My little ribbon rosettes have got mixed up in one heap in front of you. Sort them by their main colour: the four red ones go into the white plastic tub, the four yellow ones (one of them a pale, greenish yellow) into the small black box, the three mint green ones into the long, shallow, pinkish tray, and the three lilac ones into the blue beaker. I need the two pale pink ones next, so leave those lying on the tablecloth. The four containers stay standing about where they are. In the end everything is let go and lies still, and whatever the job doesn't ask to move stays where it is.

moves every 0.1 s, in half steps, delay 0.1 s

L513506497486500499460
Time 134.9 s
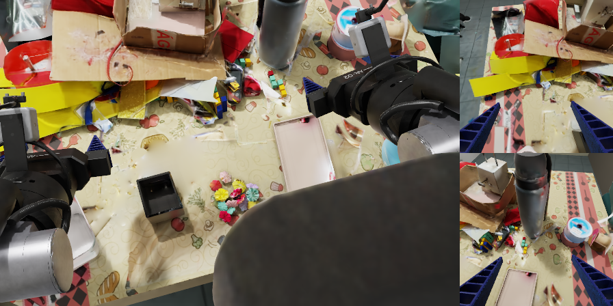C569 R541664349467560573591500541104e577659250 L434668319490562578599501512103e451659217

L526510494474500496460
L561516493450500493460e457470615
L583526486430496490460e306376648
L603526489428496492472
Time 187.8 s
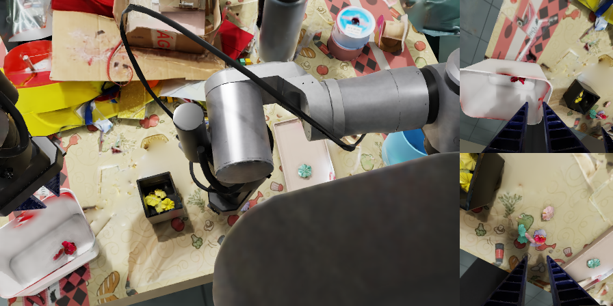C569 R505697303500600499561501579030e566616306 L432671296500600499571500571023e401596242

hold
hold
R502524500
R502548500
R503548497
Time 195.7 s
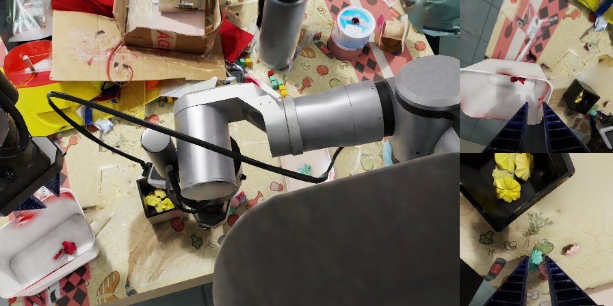C569 R496706303501600499525500597027e554618304 L432671296500600499571500571023e401596242

R500506500500500500473
R500504500500500500473
R500502500500500500486
R498502500500500500490
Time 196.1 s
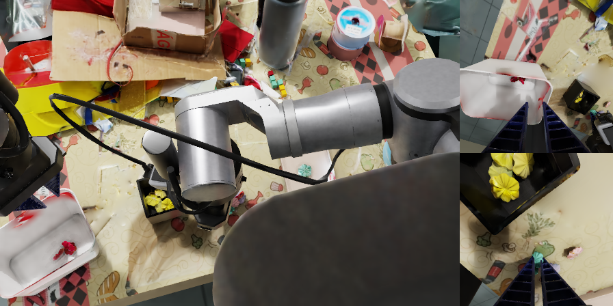C569 R496707303501600499525500597010e554618304 L432671296500600499571500571023e401596242

R498502500500500500490
R498502500500500500490
R498484500
R498466500
R498436502
R500418500
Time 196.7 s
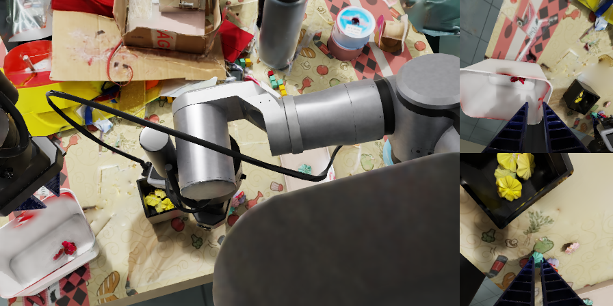C569 R497700303502600499525501597010e555616305 L432671296500600499571500571023e401596242

R498446502
R498482502
hold
hold
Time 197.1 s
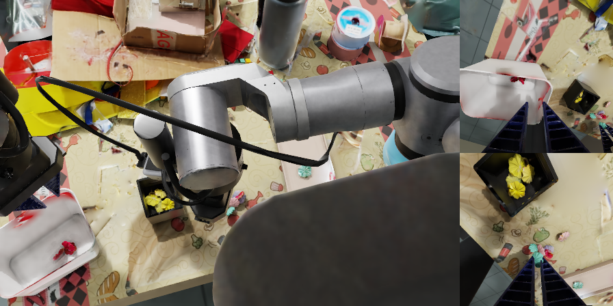C569 R496694303501600499525500597010e557612307 L432671296500600499571500571023e401596242

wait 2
R512496509
R527492516
R555498537
R579508551
R593518560
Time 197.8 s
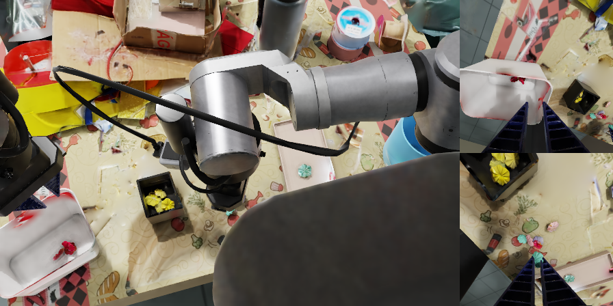C569 R507693310501600500525500597010e565611308 L432671296500600499571500571023e401596242

R593524558
R588528555
R581530551
R562534541e546518486
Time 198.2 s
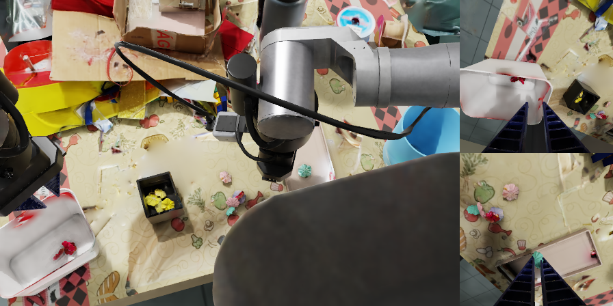C569 R527699323501600499525500597010e581611307 L432671296500600499571500571023e401596242

R550534532e534522485
R527528514
R516524512
R503514505
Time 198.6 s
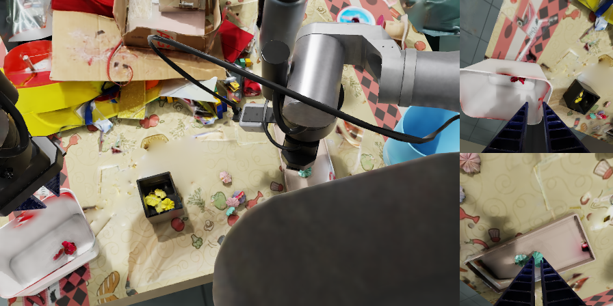C569 R532704326501600499525500597010e585613306 L432671296500600499571500571023e401596242

R502506500
hold
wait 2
R498502500500500500514
R498500500500500500510
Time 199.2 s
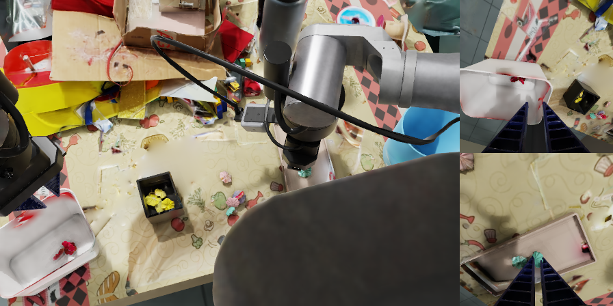C569 R532704327501600499525500597012e585613306 L432671296500600499571500571023e401596242

R490484491500508500507
R481470483500516500500
R446458459502538502508
R418456436500560502508
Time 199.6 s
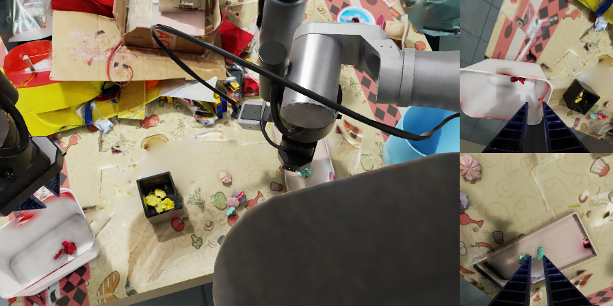C569 R528700322502600499542500591022e582614306 L432671296500600499571500571023e401596242

R399462423500568502505
R399470421500574500500
R406486425500568500500
R415496433500562500500
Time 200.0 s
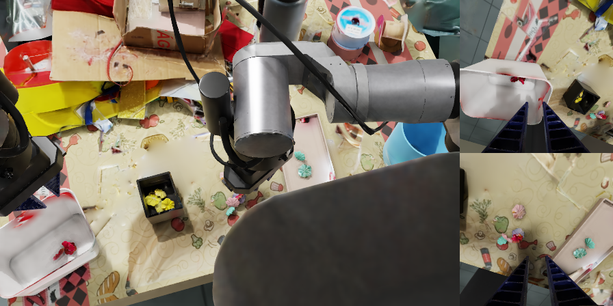C569 R506694304500600499585500552026e568617306 L432671296500600499571500571023e401596242

R446510459500540500500
R468518478500520500500
R491514494500510500500
R497506495
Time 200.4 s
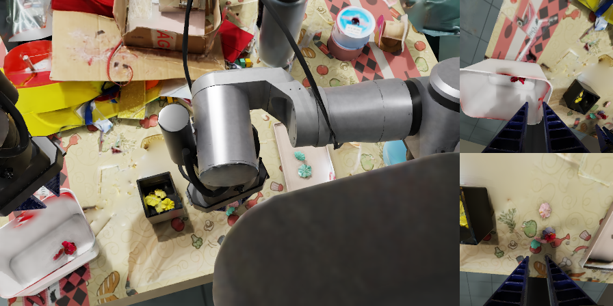C569 R500696300500600499592501539026e562620304 L432671296500600499571500571023e401596242

hold
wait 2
R502524500
R502548500
R503548497
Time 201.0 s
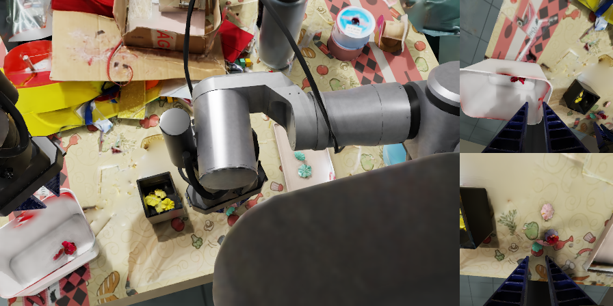C569 R500701300499600499592501539026e562622303 L432671296500600499571500571023e401596242

R500534498
R500520500
R500514498
R500506498500500500473
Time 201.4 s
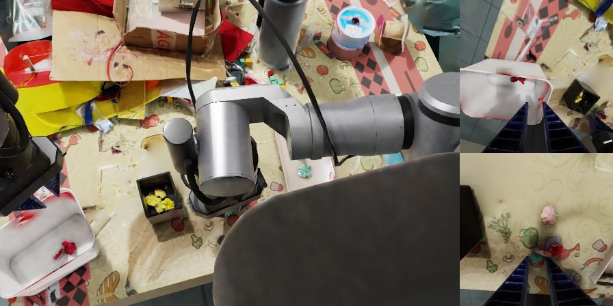C569 R500706300500600499592501539026e561624302 L432671296500600499571500571023e401596242

R500502498500500498473
R500500500500500500486
R500500500500500500489
R500500500500500500489
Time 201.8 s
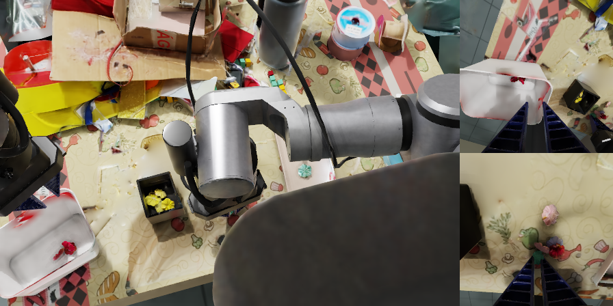C569 R500706300500600499592501539011e561624302 L432671296500600499571500571023e401596242

R500500500500500500489
R500482500
R500464500
R498438502
R498422502
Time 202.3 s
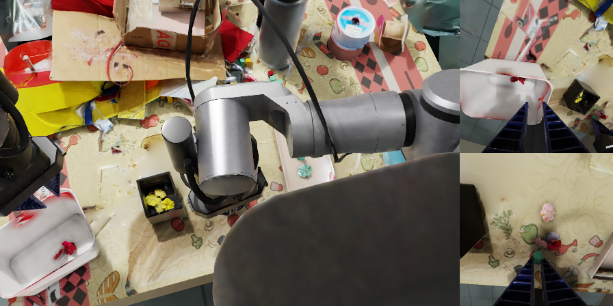C569 R501700300500600498592500539011e562622303 L432671296500600499571500571023e401596242

R495450503
R498484502
hold
hold
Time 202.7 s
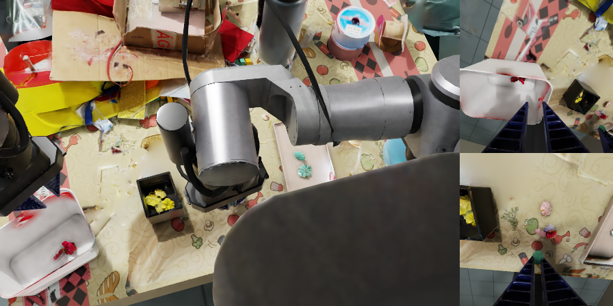C569 R500694300500600499592501539011e563619305 L432671296500600499571500571023e401596242

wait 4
R519502506
R538504513
R575512523
R600516529
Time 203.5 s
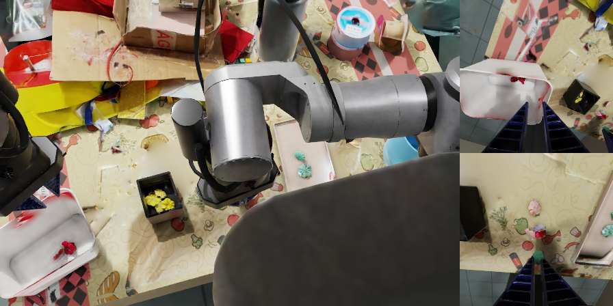C569 R508695303500600499592500539011e571619305 L432671296500600499571500571023e401596242

R611522534
R602524531
R582528525
R565530521
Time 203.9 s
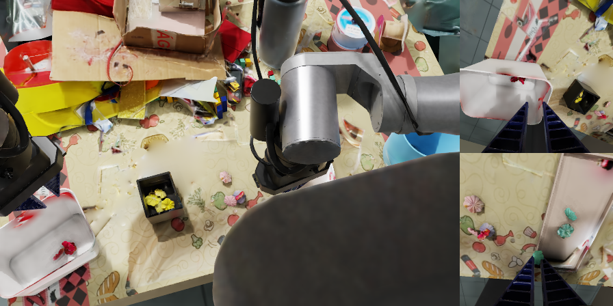C569 R530700309500600499592500539011e588618303 L432671296500600499571500571023e401596242

R537528510
R519526506
R503514503
R502506502
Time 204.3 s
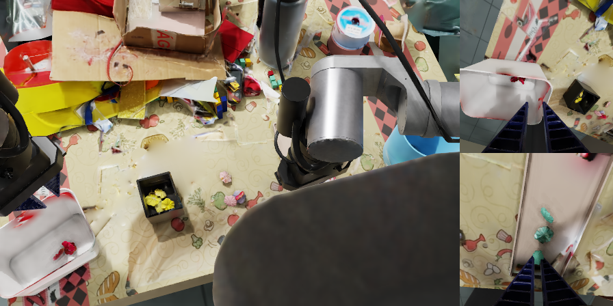C569 R535704311500600498592500539011e594618301 L432671296500600499571500571023e401596242

hold
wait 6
R500498500500500500514 L522506503500512500500
R500498500500500500509 L544512506500524500500
R506480501500500500506 L586522511500544500500
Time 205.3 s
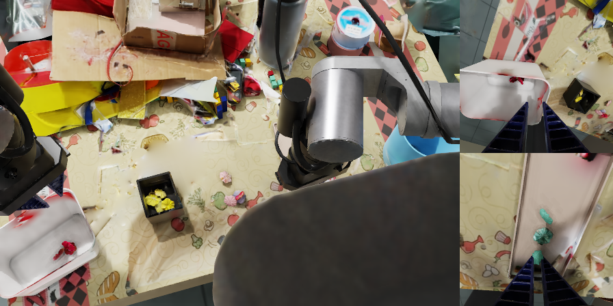C569 R535705311500600499592501539020e595617301 L436672297500600499576500565023e403598245

R511462505 L613530516500558500500
R532430513 L632536516500568500500
R552410516 L629536517500568500500
R566400523 L629538517500566500500
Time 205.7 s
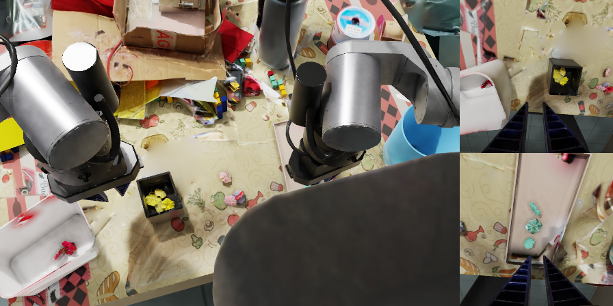C569 R542692312500600498592501539020e601610300 L461679300500600499597500524023e415605259

R571400522 L627540519500566500500
R576402526 L627542519500566502500
R580406527 L627544519500564502500
R580414527 L615546518500558500500
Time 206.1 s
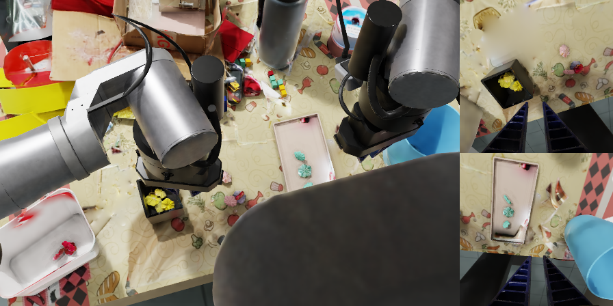C569 R558673317500600498592501539020e613596296 L488688304500600499597500476023e434611272

R579422524 L603548517500552500500
R559454520 L567540511500534500500
R542484514 L537532507500518500500
R518498502 L511518507502506502500
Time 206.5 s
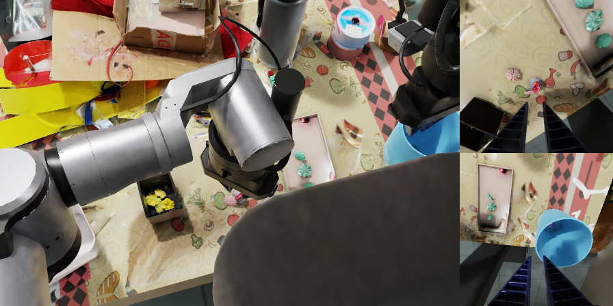C569 R570663321500600499592500539020e621587290 L503696307500600499587500451023e449614277

R506498501 L506506501
hold
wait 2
L500520500
L500538500
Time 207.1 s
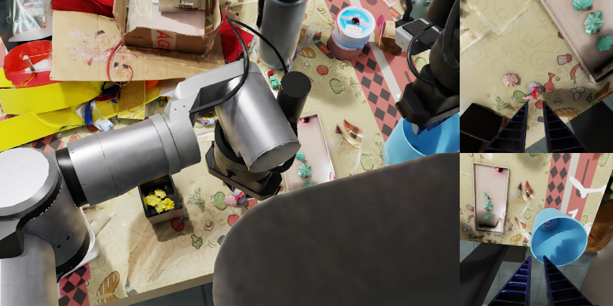C569 R571663321500600499592500539020e621586289 L504698307499600500587501450023e451616277

L499538496
L501528496
L500518498
L500514498
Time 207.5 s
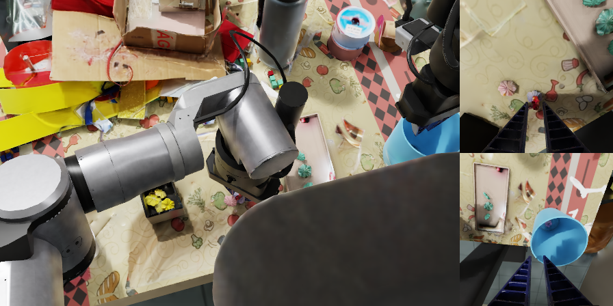C569 R571663321500600499592500539020e621586289 L503704307499600500587501450023e452618276

L500508498498500500477
L501504496498500500477
L500502498500500500489
L500502498500500500493
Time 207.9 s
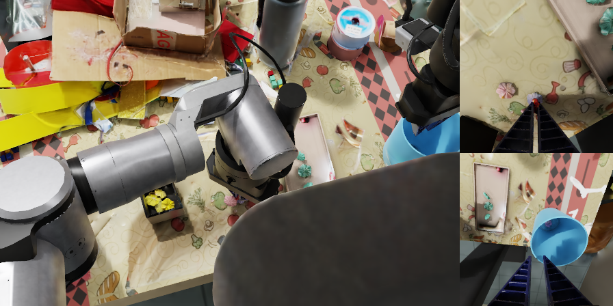C569 R571663321500600499592500539020e621586289 L503705307499600500587501450007e452618276

L500502498500500500493
L500502498500500498493
L500484498
L500464500
L502444502
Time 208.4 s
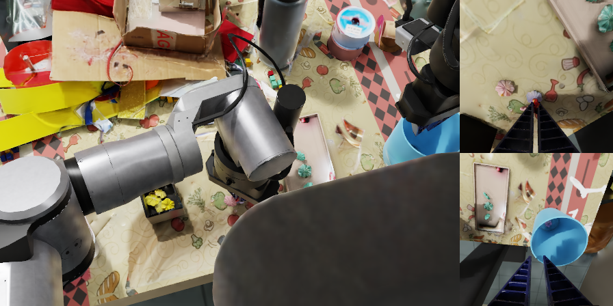C569 R571663321500600499592500539020e621586289 L503702306499600500587500450007e451617276

L501436504
L501460504
L501486504
hold
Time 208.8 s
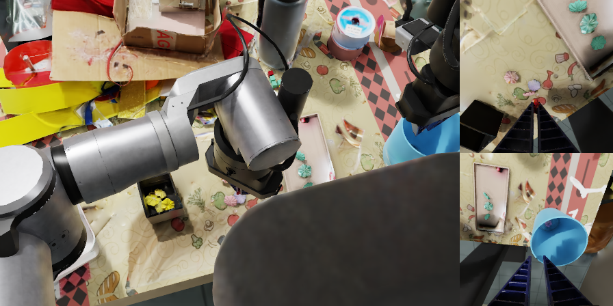C569 R571663321500600499592500539020e621586289 L504694306500600500587500450007e449613277

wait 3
L480488508500498502493
L463478516500496500493
L428458529500490500493
L401444531500486500493
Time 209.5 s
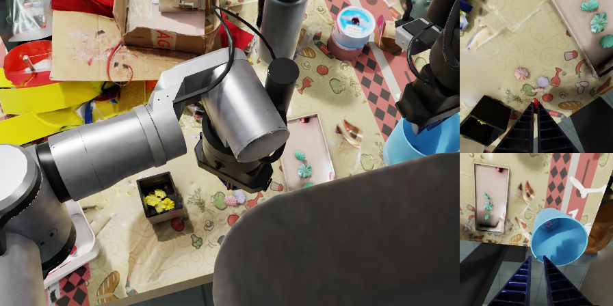C569 R571663321500600499592500539020e621586289 L496690309499600499588500453007e443610276

L383438529502482500493
L383440516502482500493
L381444499500480500493
L380450487500480498493
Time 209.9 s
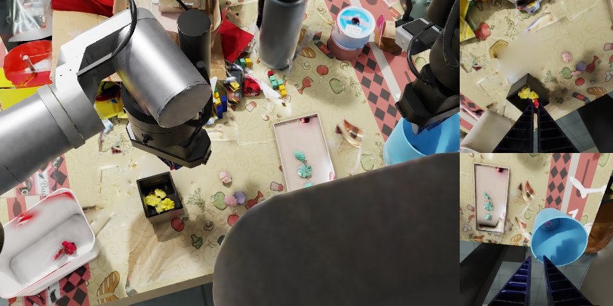C569 R571663321500600499592500539020e621586289 L471678313499600500594501466007e427603269

L379458466500480498493
L380466452500478500493
L389486431500478500493
L396500419500480500494
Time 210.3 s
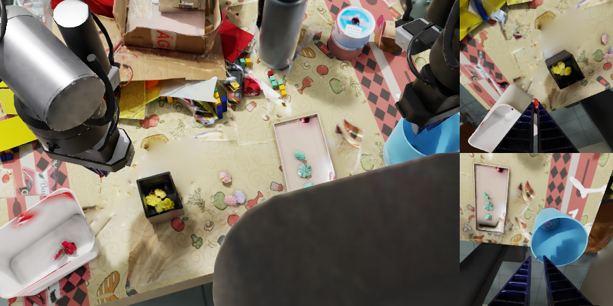C569 R571663321500600499592500539020e621586289 L445671303499600500598501482007e410597254

L412532410498482500494
L422554410500484500494
L442584421498488500494
L459602435498492500494
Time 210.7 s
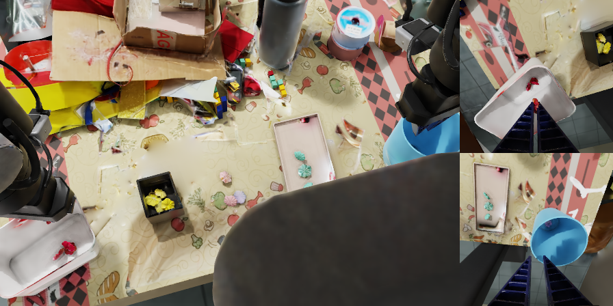C569 R571663321500600499592500539020e621586289 L429680287499600500600501493007e399596237

L481598457
L490586473498498500494
L498560489
L500542492
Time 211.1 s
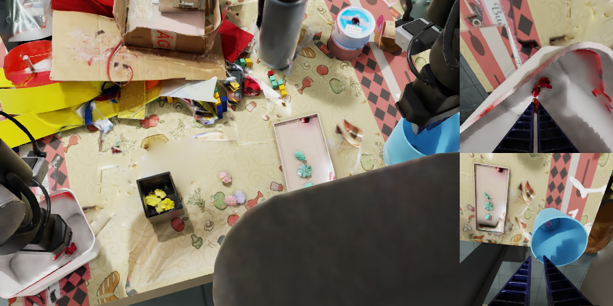C569 R571663321500600499592500539020e621586289 L426697281499600500600501495007e398600232

L500520500e502522498
L500508498e501514496
hold
hold
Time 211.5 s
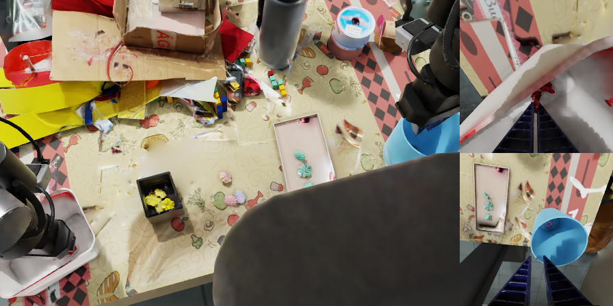C569 R571663321500600499592500539020e621586289 L426700281500600500600500495006e398603231

hold
R481508496500506500510 L500500500500500500514
R459516491500514500510 L500500500500500500513
R420532482500524500507 L500484500500500500510
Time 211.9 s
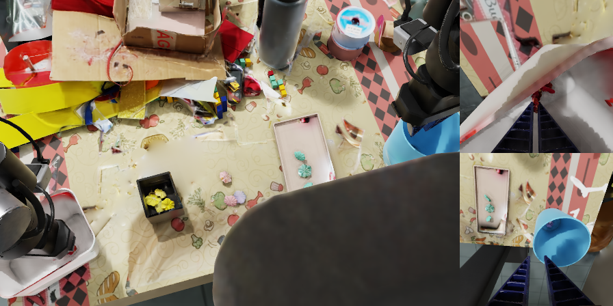C569 R567664320500600499594501533028e618589292 L426700281500600500600500495017e398602231

R394544478500532500500 L502468500
R377550472500534500500 L499430504
R379550472500536498500 L499404504
R379552472498536500500 L498396508
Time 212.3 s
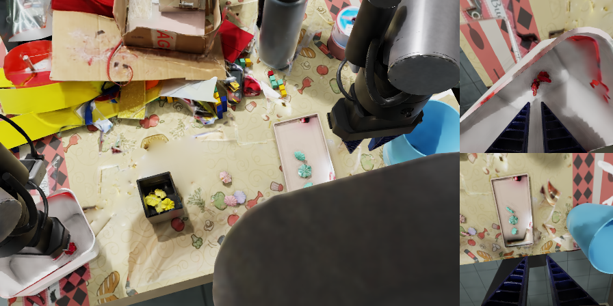C569 R544674315500600499600500506029e604600301 L426688280500600499600500496018e397597230

R381554475498536500500 L501400504
R380558477500536500500 L499426504
R381560475500536500500 L499450506
R393560475500534500500 L500476502
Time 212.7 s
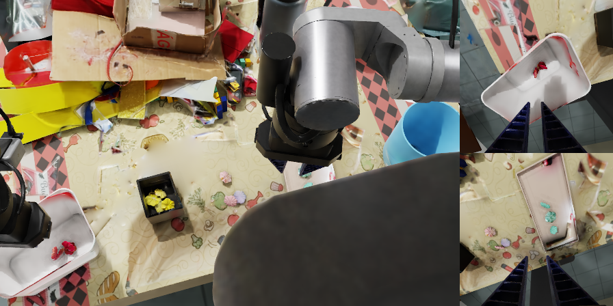C569 R519686310499600499598501478029e584611306 L426673281500600499600500496018e396590228

R404558480500532498500 L499490504
R437548488500520498500 Le500508500
R464536494500510500500
R488520499
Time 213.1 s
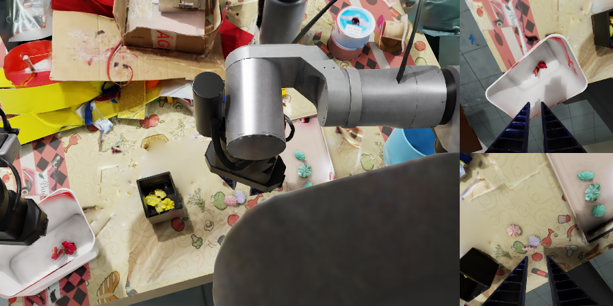C569 R504696307499600499593500463029e570618306 L426671281500600500600500495018e396589228

R497508497
hold
hold
R498526500
R500550500
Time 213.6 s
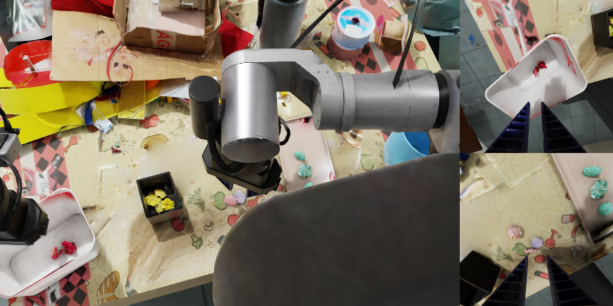C569 R504698307499600499593501462029e569620305 L426671281500600500600500495018e396590228

R503550497
R502538498
R498524500
R500516498
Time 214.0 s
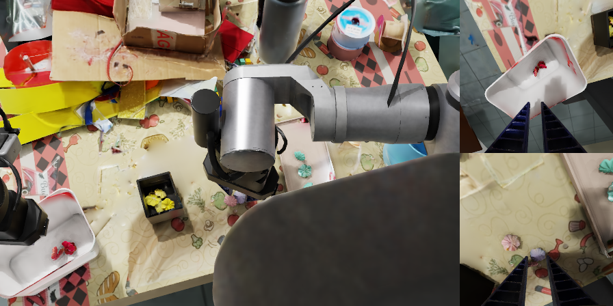C569 R504706307499600499592500462029e568623303 L426671281500600500600500495018e396590228

R498506500500500500470
R500502498500500500470
R498498500500498500483
R498498500500498500483
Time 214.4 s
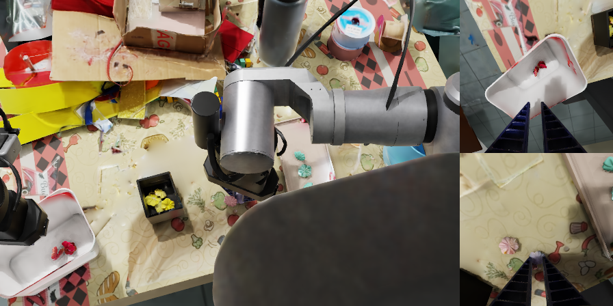C569 R504707307499600499593500462017e568624303 L426671281500600500600500495018e396590228

R500500500500500500483
R500482498
R498464498
R498434502
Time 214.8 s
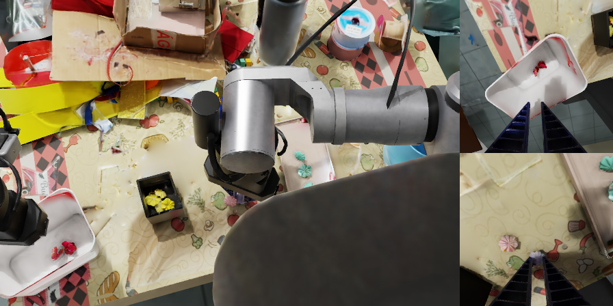C569 R504704307499600499592500462017e569622304 L426671281500600500600500495018e396590228

R500418502
R497446503
R498482502
hold
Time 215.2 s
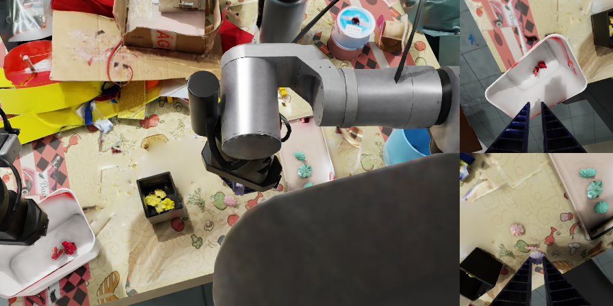C569 R504693307499600499593501462017e570618306 L426671281500600500600500495018e396590228

hold
R518486504
R535472508
R565450519
R592432521
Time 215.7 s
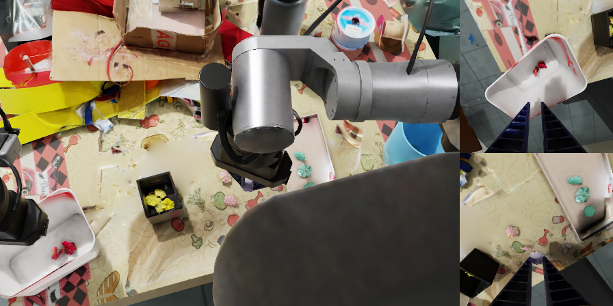C569 R511688308499600498593500462017e577614306 L426671281500600500600500495018e396590228

R606426528
R605428526
R611432527e601432478
R613434528e600428467
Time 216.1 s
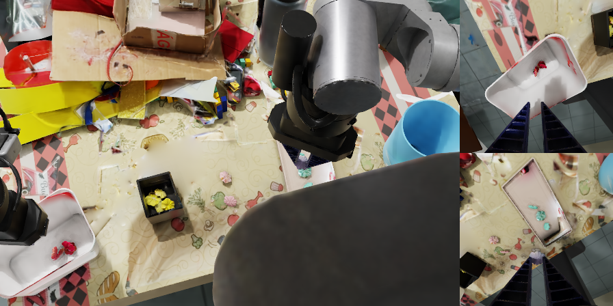C569 R534673314499600498593500462017e597604304 L426671281500600500600500495018e396590228

R616442531
R618450531
R624468531
R626482531
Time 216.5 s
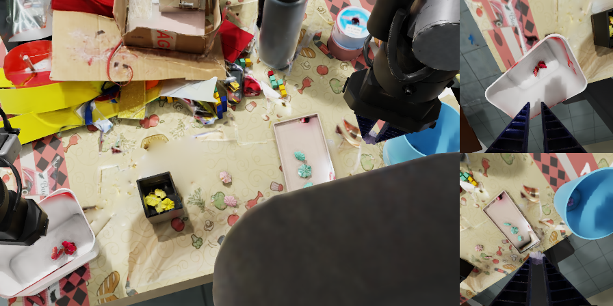C569 R559663320499600499593501463017e615592294 L426671281500600500600500495018e396590228

R615526526
R599562525
R565596511
R536614506
